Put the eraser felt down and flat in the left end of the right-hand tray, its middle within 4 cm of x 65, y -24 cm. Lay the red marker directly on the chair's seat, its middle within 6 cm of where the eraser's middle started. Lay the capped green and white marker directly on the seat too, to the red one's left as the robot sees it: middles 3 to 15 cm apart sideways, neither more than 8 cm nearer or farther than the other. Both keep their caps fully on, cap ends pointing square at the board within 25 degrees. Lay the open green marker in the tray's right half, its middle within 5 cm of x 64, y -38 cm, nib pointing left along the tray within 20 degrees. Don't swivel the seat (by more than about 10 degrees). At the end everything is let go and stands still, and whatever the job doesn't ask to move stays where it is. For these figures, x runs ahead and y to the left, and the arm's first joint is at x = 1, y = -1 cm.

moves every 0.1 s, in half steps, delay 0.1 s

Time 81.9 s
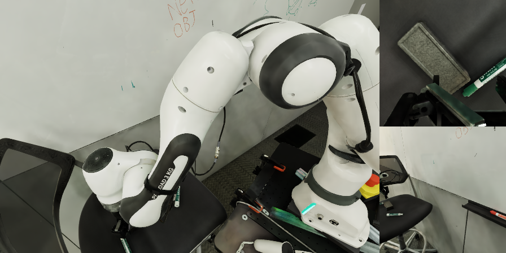C542 R449671319502600502497502400074e535529331

R512494533496430502500
R512494533496432502500
R510496529497436504500
R507496525497442504500
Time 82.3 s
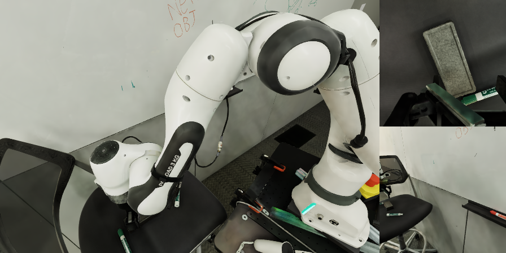C542 R452671325503600502531501405074e537528337

R504496520497450504500
R502496514495456505500
R499496508495466505500
R497496506497474504500
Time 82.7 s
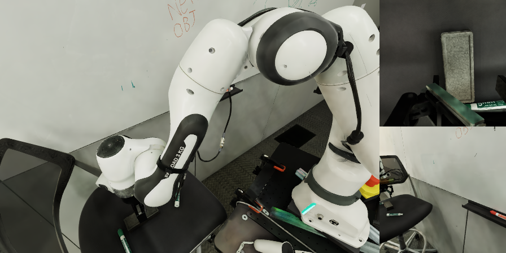C542 R454670328503600502553500415074e538527341

R494498503497484504500
R492498499497492504500
R489498495497496506500
R489498495497498506500
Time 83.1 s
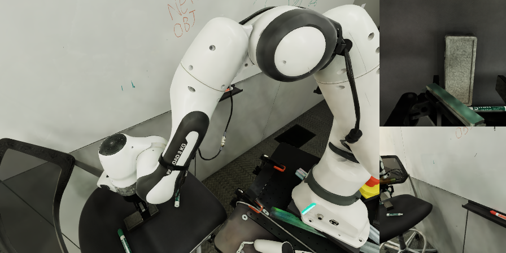C542 R454670329503600501557499418074e538526342

R490498497497498506500
R490498497
R490498499
R494498499
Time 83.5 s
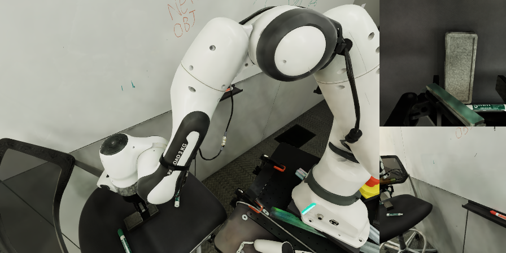C542 R453670328501600501558500419074e538526342

hold
hold
hold
hold
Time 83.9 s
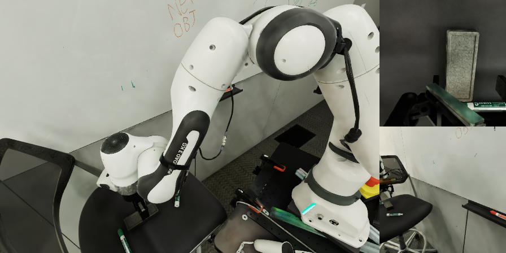C542 R453670328500600500558500419074e538526343

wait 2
R500512502
R498522502
R496538502
R494552503500502500500
R493562505
R491566505
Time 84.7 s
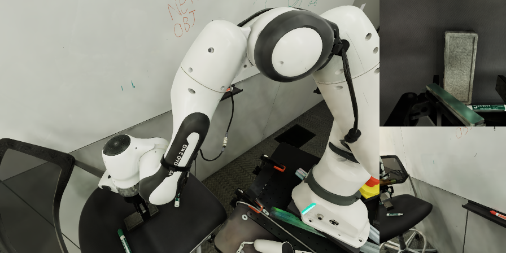C542 R454674328501600499558499419074e537528343

R487562506
R481556506
R478548505
R478540505
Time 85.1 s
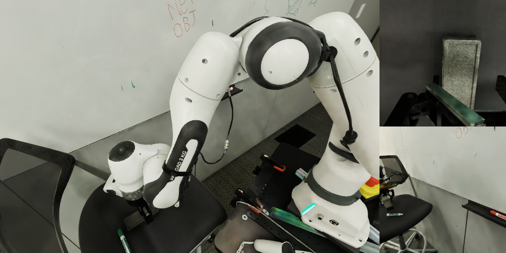C542 R455680328501600499558498419074e535531343

R478532503
R480524502
R480520504
R480518504
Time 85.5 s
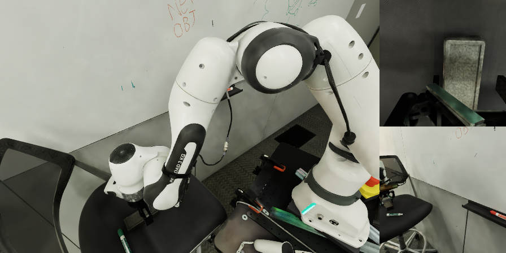C542 R455682328501600498558498419074e534533344

R480518504
R482518504
R486518502
R490514499
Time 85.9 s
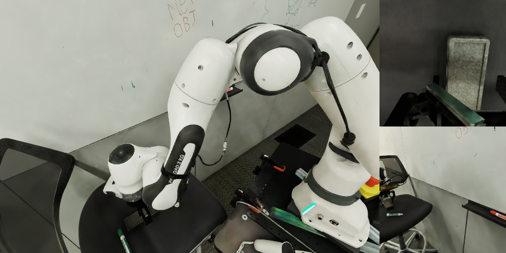C542 R453683329500600499558499419074e533534343

R494508499
hold
hold
R502496502
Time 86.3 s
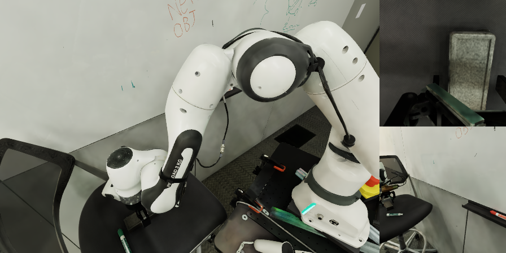C542 R452684328500600500558500418074e532536342

R504496501
R504496501
R506496501
R506496501
R506496501
R506496501
R506496501
R506496501
R506496501
R506496501
R506496501
R504496501
R504496501
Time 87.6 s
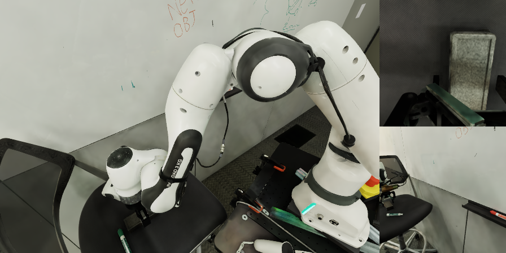C542 R452684329500600500558500418074e532536342

hold
hold
hold
hold
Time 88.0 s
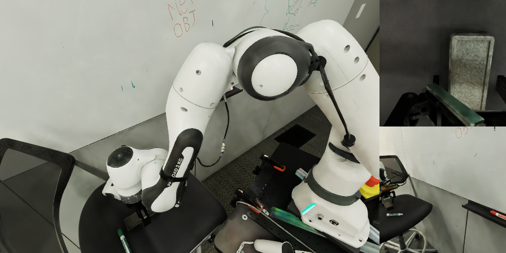C542 R453684329500600500558500418074e533536342

hold
hold
R498500498500500500460
R498500498500500500460
R498500498500500500460
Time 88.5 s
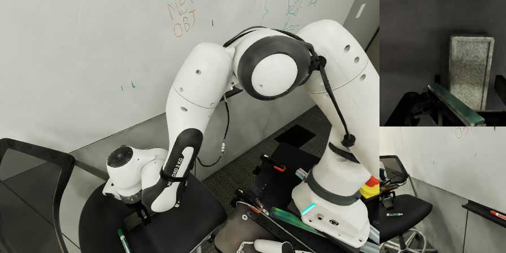C542 R453684329500600500558500418060e533535342

R498500498500500500460
R498500498500500500460
R498500498500500500460
R498500498500500500460
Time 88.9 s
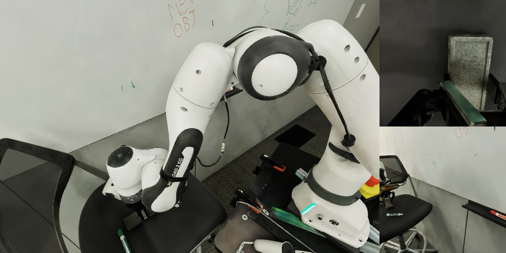C542 R453684329500600500558500418049e533535342

R498500498500500500460
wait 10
R500486500
R500468500
R500436500
R502408500
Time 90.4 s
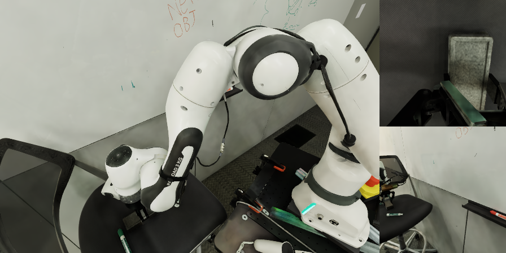C542 R452681329500600501558500418049e534533343

R515382520
R531366540500502500490
R557384586502504502490
R577404619502504502490
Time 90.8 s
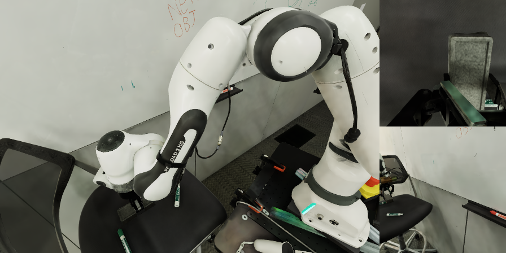C542 R451664334499600503556503417049e540524345

R595432643502504504490
R600448651500502504490
R596456651501502506490
R587456648501502510490
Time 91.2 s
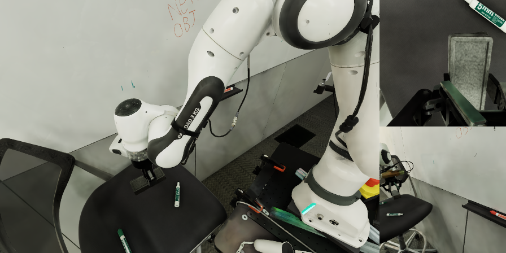C542 R462655357500600506553505415049e551514350

R583456645503502512490
R580454643503500512490
R578454643504500514490
R575454644504500514490
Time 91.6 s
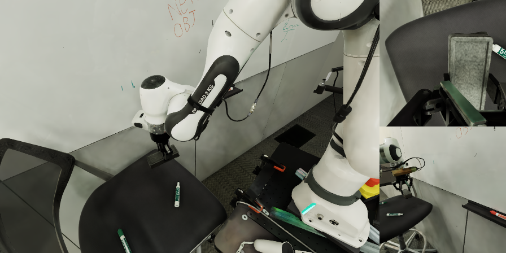C542 R474649382498600510550509414049e561508355

R575454644504502514490
R573454644504502514490
R571456644504500514490
R571458646506500513490
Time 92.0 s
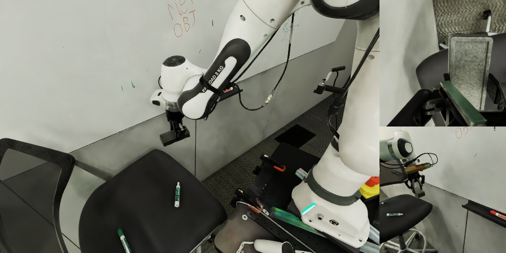C542 R485643405495599513547513413049e569505358

R571464648508498513490
R571468648508496513490
R573476648508494513490
R573480650510492513490
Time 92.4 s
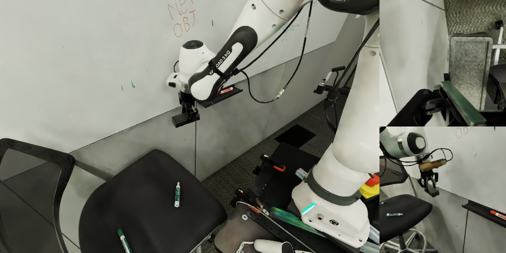C542 R497638428493598516546518413049e575503362

R574488654512488515490
R574496656514486514490
R574510656514484512490
R574522656516482512490
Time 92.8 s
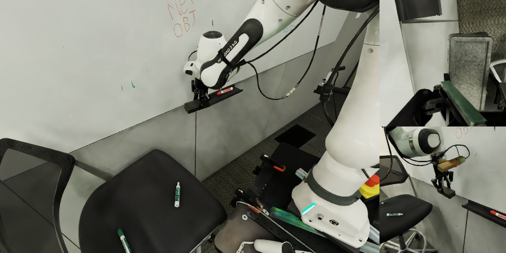C542 R512635450488597521549524416049e580504368

R567528649514482512490
R560532640514482512490
R545536619511484511490
R535540602509488511490
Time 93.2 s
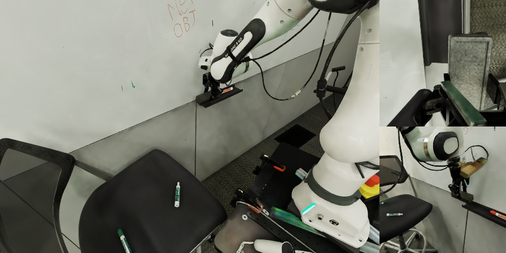C542 R525638470485596525554529421049e584508376

R518538578507492509490
R507536560507494509490
R495526541505494507490
R489516528505496507490
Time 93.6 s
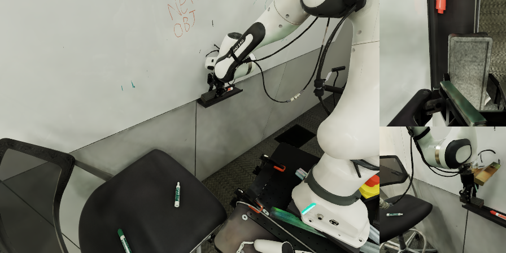C542 R529643478483595526555531422049e586512382

R489508522505496507490
R490504519505496507490
R492504519505496507490
R494504517505498505490
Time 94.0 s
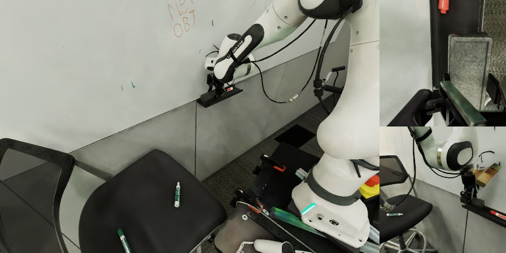C542 R528643479482595526556531423049e586513384

R496506515505498505490
R497506510
R499504506
hold
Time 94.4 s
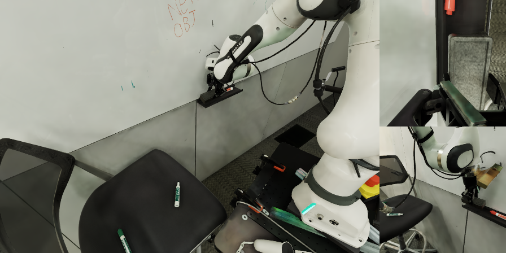C542 R528644480480594528555534424049e587514385

hold
R498496498
R498496498
R500498498
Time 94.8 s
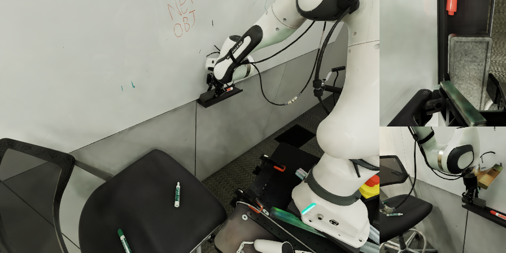C542 R528644481480594528556535424049e587515386

hold
R502498498
R502498498
R502498498
R502498498
R502498498
R502498498
R502498498
R502498498
R502498498
R502498498
R500506500
R498514500
R496522502
R495532505
R495536507
R491538511
R490532515
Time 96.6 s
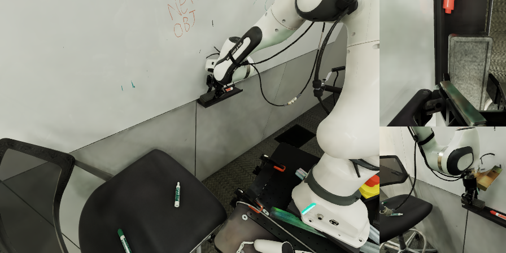C542 R528647480480594526556533424049e586516386

R488528518
R490522517
R490516515
R492514515
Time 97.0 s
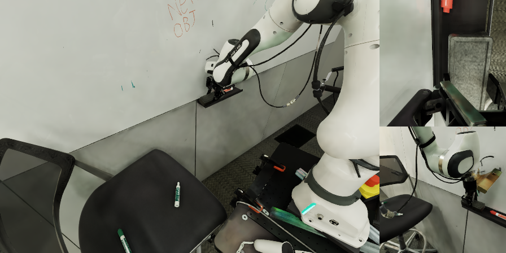C542 R527649480480594526556533424049e586517388

R492512513
R494512513
R493512511
R495510507
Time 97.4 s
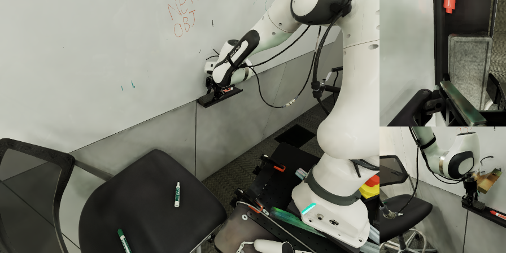C542 R527650481480594527556534424049e585518388

R499506504
hold
hold
R502496500
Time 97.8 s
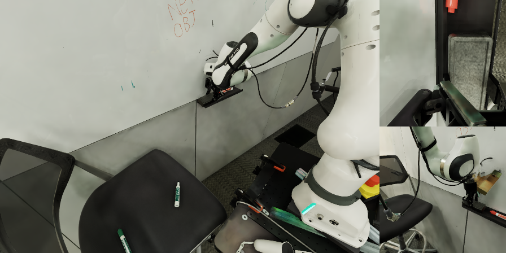C542 R526651482480594528556534424049e585519389

R502496498
R502496498
R502496498
R502496498
R502496498
R502496498
R502496498
R502498498
R502498498
R502498498
R502498498
R501498496
R501500496
R501500496
R501500496
R501500496498500498514
R501500496498500498509
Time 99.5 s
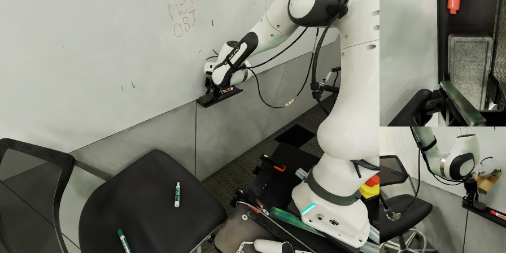C542 R526650483480594528555535424049e585519389

R503498496498500498509
R503498494
R505486491
R507474489
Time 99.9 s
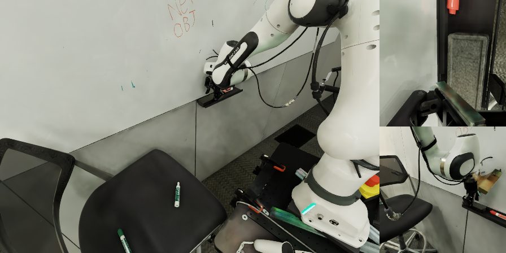C542 R526650482480594528556534424058e585518388

R516454486
R524438485500500502500
R547444504502500504467
R567458524505500505467
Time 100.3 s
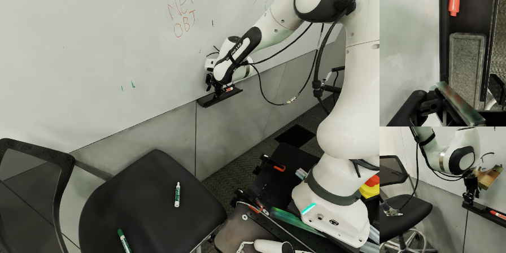C542 R528643482480594529555535424054e588515386

R589484551507498505471
R600506572509496509481
R595518581511496511491
R584524588514496512500
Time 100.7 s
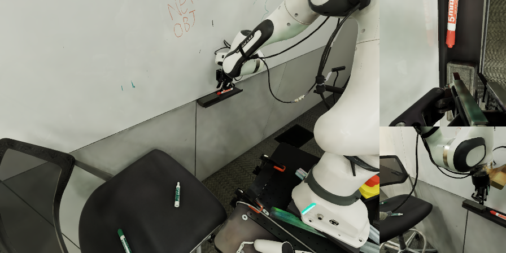C542 R544640489479593532554538425025e596514386

R563526585514496512500
R544524581512496513500
R525520571512498513500
R514514563509498511500
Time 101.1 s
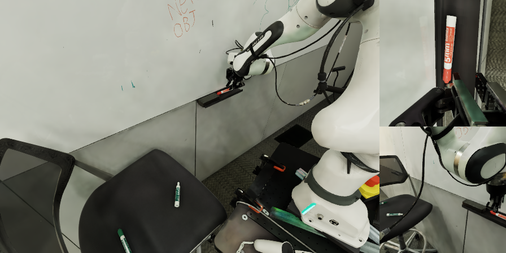C542 R556642498476591535553542427025e604517390

R502512548509498509500
R493508537507498507500
R490508530507498507500
R489506526507496507500
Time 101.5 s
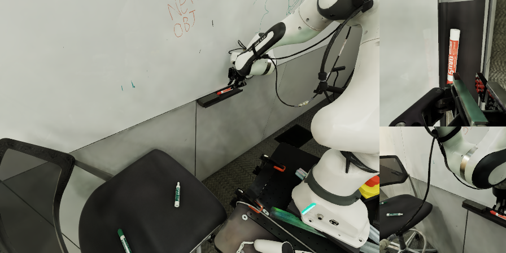C542 R557642501475590536553544427025e606519392

R491508523507498505500
R493508525505498505500
R495510521505498505500
R496508517
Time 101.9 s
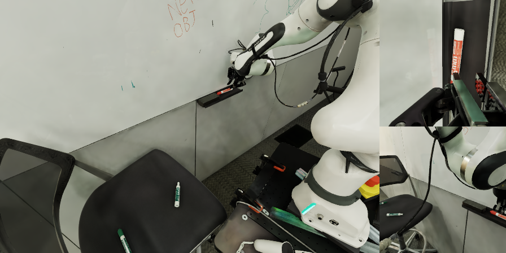C542 R557643503473589537552546428025e606520393

R497504508
hold
hold
R498494496
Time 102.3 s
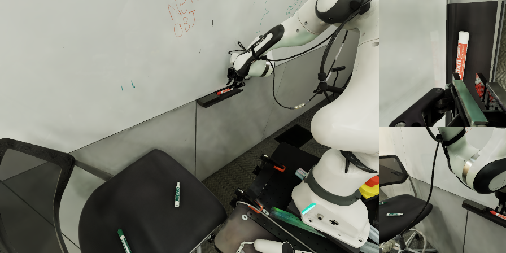C542 R556644504472588538552548429025e607522395

R500496496
R501496496
R503498496
R503498496
R503498496
R503498496
R503498496
R503498496
R503498496
R503498496
R503500496
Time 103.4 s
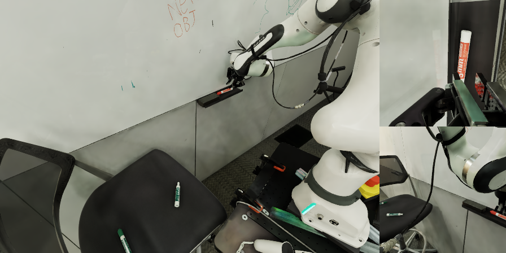C542 R556643504472588539552548429025e607522394

R503500496
R503502496
R503502496
R501502496
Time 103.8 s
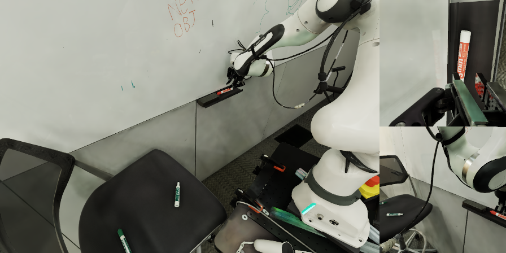C542 R556643504472588538552548429025e607522394

hold
hold
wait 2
R495510507500500500494
R492520513500500500494
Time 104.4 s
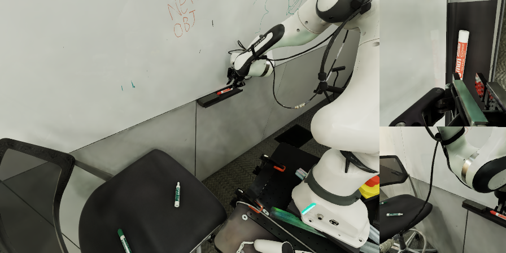C542 R556643504472588538552547429023e607521394

R486532520502500502500
R481540525
R475542529
R476542535504500503500
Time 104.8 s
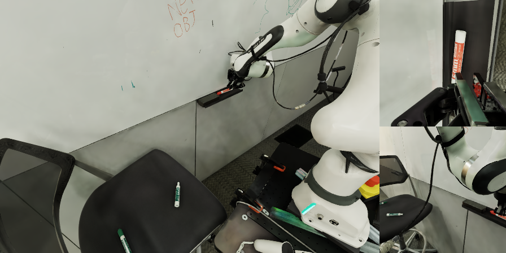C542 R556646503472589537553546429019e607523395

R476536537506502503500
R480534537506502503500
R480532535506502503500
R482530533506502503500
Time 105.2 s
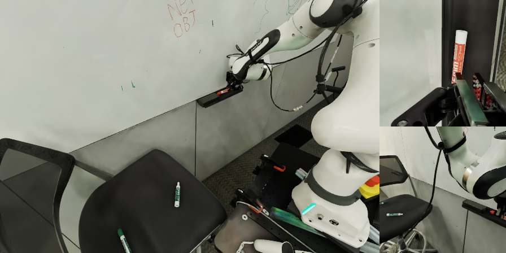C542 R555650504472589537553546429019e606526397

R482530531506502503500
R484526530506500503500
R483522528506500503500
R485516526506500503500
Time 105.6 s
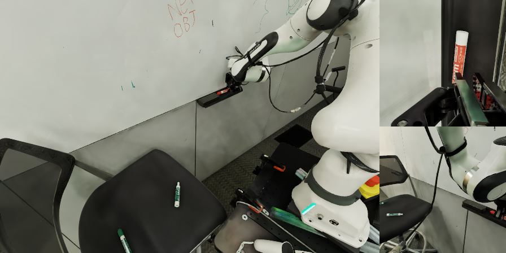C542 R554652505472588538552547429019e605527399

R485514526506500503500
R485512524
R487512524
R486512520
